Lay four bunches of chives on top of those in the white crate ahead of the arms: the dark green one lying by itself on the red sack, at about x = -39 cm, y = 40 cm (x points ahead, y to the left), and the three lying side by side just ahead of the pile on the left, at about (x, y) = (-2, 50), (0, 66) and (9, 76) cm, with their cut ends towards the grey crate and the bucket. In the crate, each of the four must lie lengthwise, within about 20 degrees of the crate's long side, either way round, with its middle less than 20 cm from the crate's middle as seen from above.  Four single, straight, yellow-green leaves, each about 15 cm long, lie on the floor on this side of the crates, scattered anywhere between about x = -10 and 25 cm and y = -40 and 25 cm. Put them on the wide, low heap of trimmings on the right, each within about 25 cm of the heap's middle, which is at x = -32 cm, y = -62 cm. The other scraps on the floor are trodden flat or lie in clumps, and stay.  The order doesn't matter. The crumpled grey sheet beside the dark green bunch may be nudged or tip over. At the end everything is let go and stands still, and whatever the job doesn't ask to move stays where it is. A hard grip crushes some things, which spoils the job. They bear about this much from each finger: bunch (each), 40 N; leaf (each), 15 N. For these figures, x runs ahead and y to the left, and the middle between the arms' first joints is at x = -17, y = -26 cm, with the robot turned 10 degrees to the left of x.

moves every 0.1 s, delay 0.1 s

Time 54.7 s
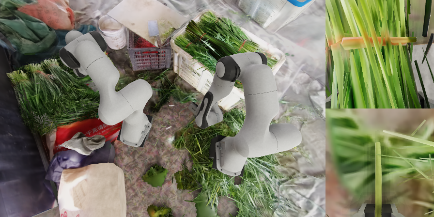C569 R570788339487598488568500427007e587638353 L360779441497600506549507413069e409643379

L500501500500501500495
L500501500500500500491
L500501500500500500491
L500501500500500500495
L500500500500500500491
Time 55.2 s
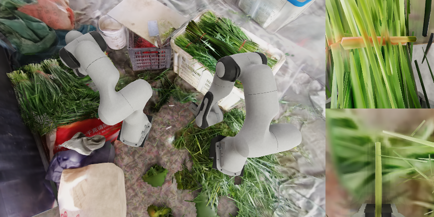C569 R570788339487598488568500427007e587638353 L360779441497600506548507413065e409643379

L500500500500500500495
L500500500500500500495
R499493500 L500492500500500500495
R499486500 L500484500500500500506
R499474500 L500468500
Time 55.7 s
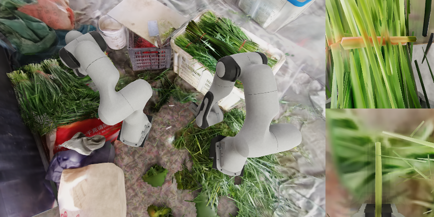C569 R570786339487598488568500427007e587635353 L360777441497600506548507413065e409640378

R499467499 L499456500
R500471499 L500459499e500465490
R500479499 L500469499e499474490
R500492499 L500486499
R499498499 L500495499
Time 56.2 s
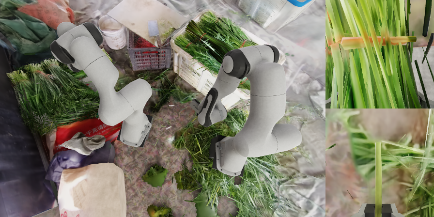C569 R570774339487598488568500427007e589624350 L360762441497600506548506413065e410629375

L501498500
L500497501
L498496501
L499496501
L499497500
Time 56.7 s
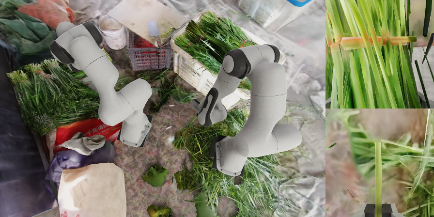C569 R570774338487598488568500427007e589623350 L360762441497600506548507413065e410628375

hold
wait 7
R500495500 L503490499
R500490500 L505481498
R499481499 L510461495
R498475497500498499500 L513449493
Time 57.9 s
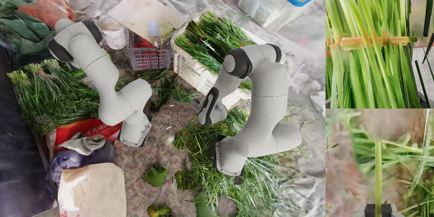C569 R570772339487598488568500427007e589620348 L361756441497600506548507413065e412622373

R491470489500493499500 L517439490
R485468482500488500500 L519436489
R476474474500483500500 L523438490500501499500
R474481471500481500500 L526439491
R472487469500480499500 L532442492500503500500
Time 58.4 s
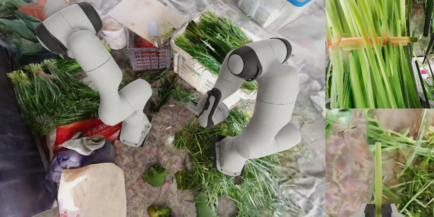C569 R562758330490598485582500442007e583606338 L370724437497600506548507412065e423597362

R471489469500479499500 L535443491500503501500
R472489470500478499500 L541447492500504500500
R472489470500479500500 L543450493500504500500
R473489470500479500500 L548455494501505500500
R472489469500479500500 L551458494501505501500
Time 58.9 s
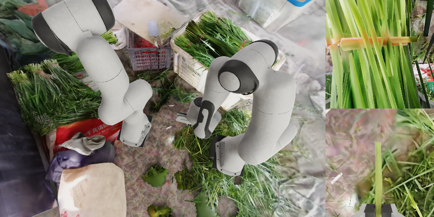C569 R545752312497598482599500483007e568599323 L393693433497600507540507409065e443578344

R472489469500479500500 L556463495501506500500
R472489469500478500500 L557466496501507500500
R475490468500478499500 L559472497501507500500
R476491467500478499500 L561475497501507501500
R478492464500477500500 L562478498501508501500
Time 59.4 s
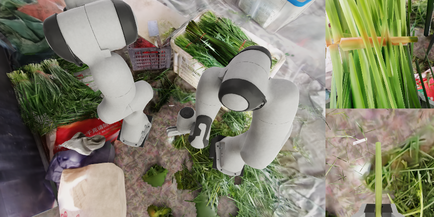C569 R532747296504598481598500520007e561594310 L421678431498600508529509405065e459572329

R481492463500476500500 L563480500501508500500
R485493463501477500500 L563482500501508500500
R486493462501477500500 L563482500502508500500
R490494460500476500500 L564483499502508500500
R493495460500477499500 L563484499501508500500
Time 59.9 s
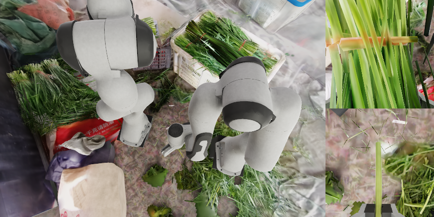C569 R524743275512598485579500561007e556591297 L456668431499599511513511401065e470571317

R496496460500477499500e494497473 L563487501501508501500
R498497457501477500500e494498471 L564488502501508500500
R502497456501478500500 L566489502501509500500
R505498458500478500500 L565490502501509500500
R508500461500478500500 L565492504501509500500e496499514
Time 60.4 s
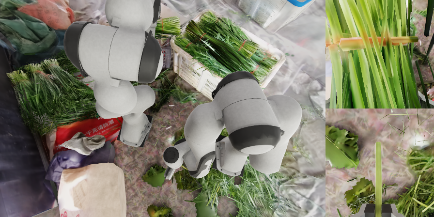C569 R523742253518598491546500589007e553590284 L491662430501599513496513401065e473571313

R509501458500478500500 L566495505501509500500e496499520
R513502458501478499500 L566497505501509500500
R513502459500478499500 L566497506502509500500
R516503463500477500500 L566499505502509500500
R519504464500477500500 L567501506501510500500
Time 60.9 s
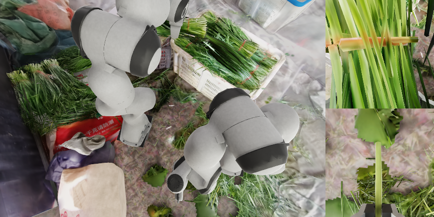C569 R531742229521598499501500600007e551592271 L529660431504599515476516404065e474572325

R523504467501477500500 L567503507501510500500
R524504468500476500500 L568503508501509500500
R528506474500476500500 L567502507501509500500
R532507477500477500500 L568502506501510499500
R536508482500477500500 L567502506502510499500
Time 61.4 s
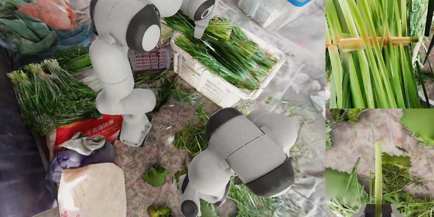C569 R544744215520598508461501592007e551594260 L561663432507599515460517410065e476577345

R539509486500477500500 L568503506502509500500
R541510491500478500500 L568502507501509500500
R541510492500480501500e510505468 L568501508501509500500
R540514493500481501500e510509464 L566504509501509499500e543540526
R539518494500481501500 L567508509502509500500
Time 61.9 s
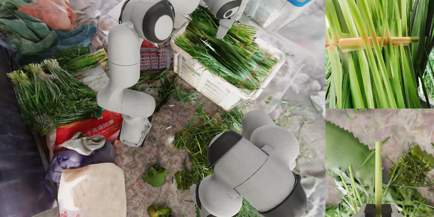C569 R565748208515598515427500569007e553597246 L596665433512598515444519420065e489593365

R530528497500485500500 L558522511501508500500
R521533500500489500500 L548533516501505500500
R511533501499494500500 L526536518
R506528502 L512529514
R501519502 L502518507
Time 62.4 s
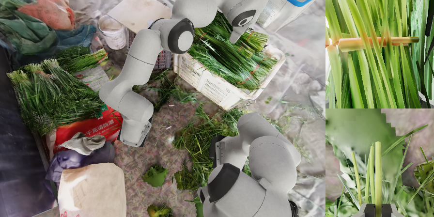C569 R578762208511598518414500552007e555608229 L620681438513598515435520426065e509615372

R501514502e492515496 L500514504
R501506501e492508503 L501510503
L501504503
L500498503
L500498503
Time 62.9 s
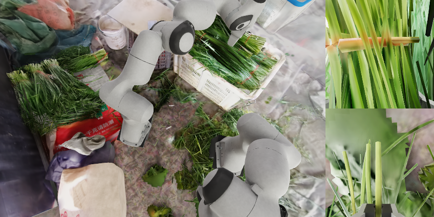C569 R578767209511598518415500552007e553614226 L620686439514598515435520426065e510618373

L500499502
L500499502
hold
hold
hold
R500500500500500500512 L500500500500500500514
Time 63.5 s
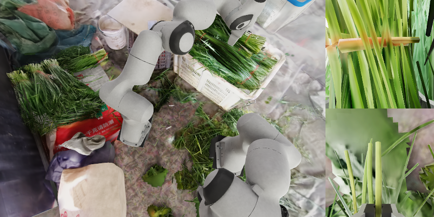C569 R578767209511598518414500552007e553614226 L620685439513598515436520426065e510618373

R500500500500500500512 L500500500500500500514
R500500500500500500507 L500500500500500500510
hold
hold
hold
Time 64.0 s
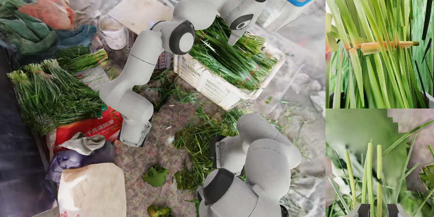C569 R578767209511598518414500552018e553614226 L620685439513598515436520426078e509618373

R499498499 L498491499
R499496499 L497481497
R499491499 L493459493
R499489499 L490446490
R497485499e495486517 L472446489499498501500
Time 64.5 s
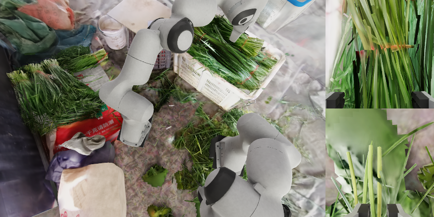C569 R578765208511598518414500552018e554611227 L619674438514598516436521426078e506612371

R497484499e496485519 L457455490499495500500
R497480499 L439479493499492500500
R497477499 L432494495499490500500
R497475498 L430505494499490500500
R496476499 L431502495499490499500
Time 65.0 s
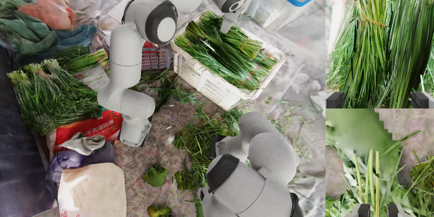C569 R576755207511598517414500552018e554603236 L592658435510598517446520418078e488590361

R497480499 L430500494499490499500
R498482499 L431500495500490500500
R499485499 L431501495500490500500
R498487499 L432501495499490499500
R498491500 L431500495499490499500
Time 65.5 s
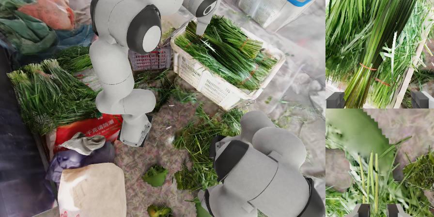C569 R574745206511598517414500552018e558594244 L552658433507598518466519408078e475575338

R499494500 L431501496500490500500
R500497500 L433502496500490500500
L433503498500490499500
L432504499500490499500
L432505499500491499500
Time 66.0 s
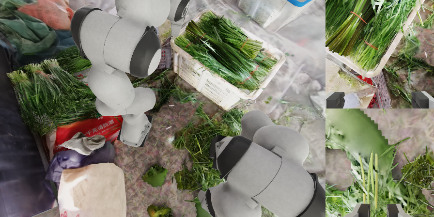C569 R574743206511598518414500552018e559592245 L515658433503598519484519403078e473571319

L433506499499492500500e490499485
L433508501499491500500e490499491
L434510503500491500500
L434510503501492500500
L434511502500493500500
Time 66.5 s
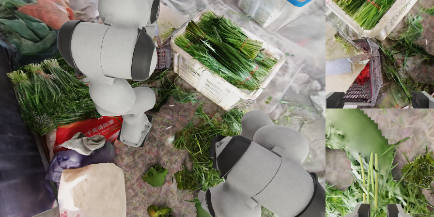C569 R574743206511598518414500552018e558592246 L479663433500598518501518402078e469571314

L433512503500493500500
L434514506500492500500
L434516507500493500500
L436517508499493500500
L435517509499493499500
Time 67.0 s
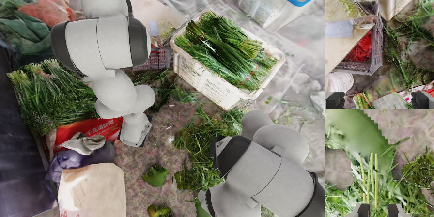C569 R574743206511598518414500552018e558592246 L444670435497598518516518403078e464571321

L436518509500494500500
L436518509500494500500
L436520509500493500500
L436521510499494499500
L437526512499494500500
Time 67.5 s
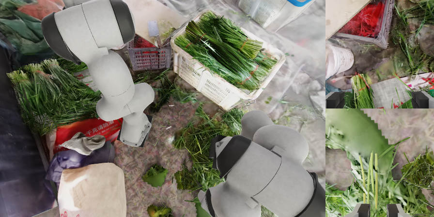C569 R574743206511598518414500552018e558592246 L412679438495598517527517405078e454573334

L440529512500494500500
L444534514500495500500
L445537513500496499500
L447542516500496499500
L450544517500496500500
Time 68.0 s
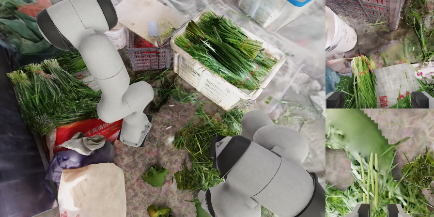C569 R574743206511598518414500552018e558592246 L381696444494599515536517408078e439583353

L455549517500497500500
L458552518500497500500
L462555518
L465557519
L470559519501499499500e466557518
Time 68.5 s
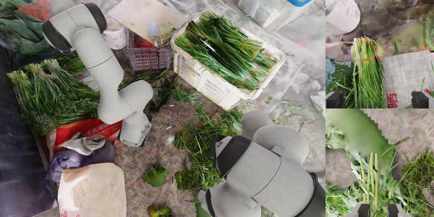C569 R574743206511598518414500552018e558592246 L359723451493599514541516410078e422606370

L472560519e467561513
L475557518
L479553518
L488538515
Re496501504 L489526510
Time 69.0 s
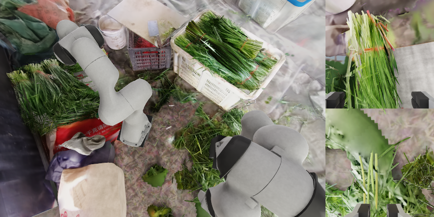C569 R574743206511598518414500552018e558592246 L346755460493599516542517411078e409635377

Re496501504 L494509504e493515497
L498501502e494504496
hold
hold
L502500500
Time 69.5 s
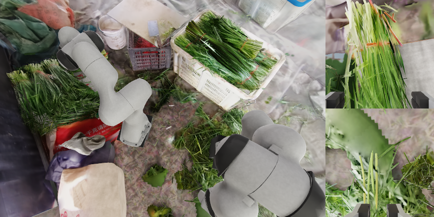C569 R574743206511598518414500552018e557593247 L344757461493599515542517411078e407642377

hold
hold
hold
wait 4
L501508500500497500500
L501515501500495500500
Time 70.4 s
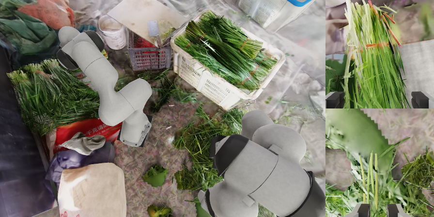C569 R574743206511598518414500552018e557593247 L345757461493599515542517411078e408643377

L500526503500494501500
L498532505500493501500
L497531506500496501500
L496526506
L496519505
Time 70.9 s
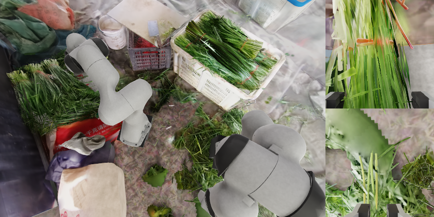C569 R574743206511598518414500552018e557593247 L345771462492599514550517415078e409655379

L497517504
L498516504
L499517502
L500511501499500500495
L500505500499500500495
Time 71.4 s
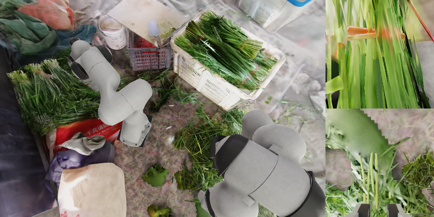C569 R574743206511598518414500552018e557593247 L344778464492599515550517415077e410666378

L501502498499500500491
L501502499500500500491
L501502499500500500491
L501502499500500500491
L501502499500500500491
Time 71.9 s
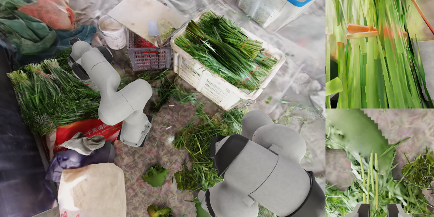C569 R574743206511598518414500552018e557593247 L344778464492599515550517415070e410667378

L501502499499500500495
L501502499499500500495
L501494499499500500495
L501486499500500500506
L500470499
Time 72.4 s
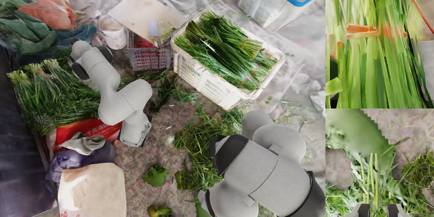C569 R574743206511598518414500552018e557593247 L345777463492599513550515415070e410663378

L497456502
L497457502
L499468501
L500487502
L498494503
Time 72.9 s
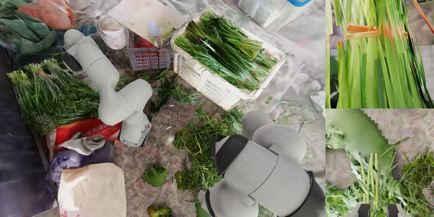C569 R574743206511598518414500552018e557593247 L344762463492599513550516415070e409649379

L497496503
L497495504
L497495504
L497495504
L499497502
hold
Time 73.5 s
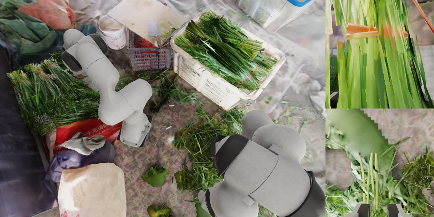C569 R574743206511598518414500552018e557593247 L344762463492599514550517415070e409648379

hold
hold
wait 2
L503491498
L506482496
L513462490
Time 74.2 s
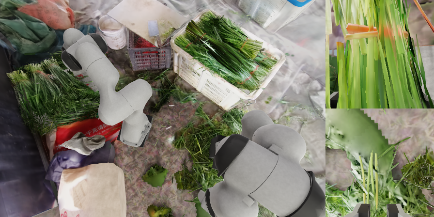C569 R574743206511598518414500552018e557593247 L345760463491599515550517415070e409644378

L518451486
L523441482
L524440481
L527441481
L530442482500501500500
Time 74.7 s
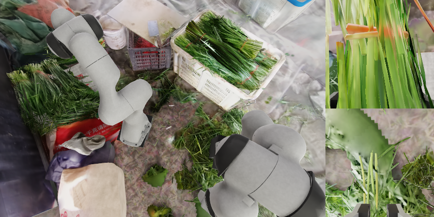C569 R574743206511598518414500552018e557593247 L354732456492599515550517415070e416615372

L535444483500502500500
L538446483499502500500
L542449483499503500500
L544451484500504500500
L548456485501504500500
